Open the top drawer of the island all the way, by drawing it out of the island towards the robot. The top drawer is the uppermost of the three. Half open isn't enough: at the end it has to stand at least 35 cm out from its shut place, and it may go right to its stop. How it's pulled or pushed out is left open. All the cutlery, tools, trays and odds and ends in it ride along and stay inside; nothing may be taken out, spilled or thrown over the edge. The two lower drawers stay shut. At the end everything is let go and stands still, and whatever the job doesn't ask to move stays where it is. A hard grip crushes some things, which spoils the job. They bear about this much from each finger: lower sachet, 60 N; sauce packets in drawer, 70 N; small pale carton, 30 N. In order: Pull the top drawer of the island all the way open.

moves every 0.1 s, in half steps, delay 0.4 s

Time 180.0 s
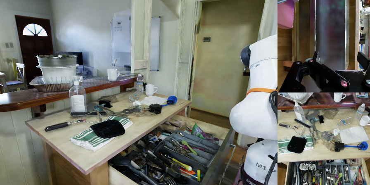C516 R649625452414543527465411529088e636502418

R504502498
R502502500
hold
hold
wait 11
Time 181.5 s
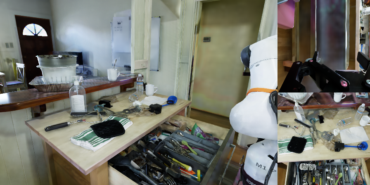C516 R650625452414543527465411530088e636502418

hold
hold
hold
hold
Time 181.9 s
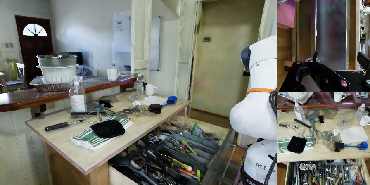C516 R650625452414543527465411530088e636502419

hold
hold
hold
hold
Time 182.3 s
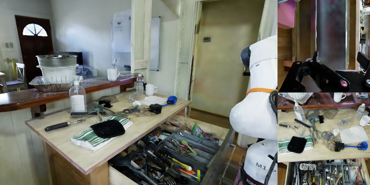C516 R650625452414543527465411530088e636502419

hold
hold
hold
hold
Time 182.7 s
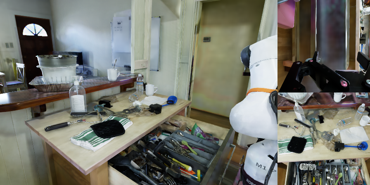C516 R650625452414543527465411530088e636502419

done
